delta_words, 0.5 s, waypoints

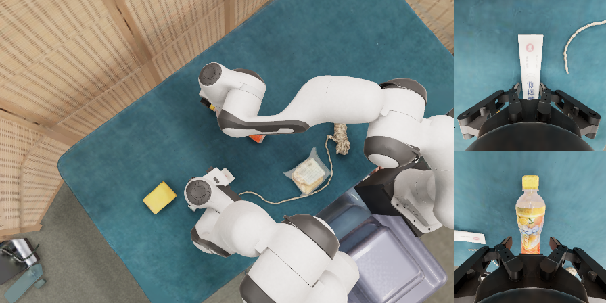R 40 1364 284, 27 95 -17, 53 0 85, 85. L -79 1420 28, 0 100 0, 68 0 -74, 44. Camera 1444, 0 99 12, 100 0 0

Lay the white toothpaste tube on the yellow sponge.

R right 1 down 15 tipaway 0 L right 1 up 17 near 1 tipaway 0 close 44
